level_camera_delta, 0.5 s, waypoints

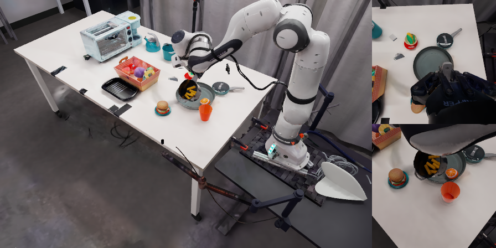R 66 839 1145, 30 88 38, 77 1 -63, 24. Camera 1056, 0 73 68, 100 0 0

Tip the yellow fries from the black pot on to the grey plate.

R500494591527461483476
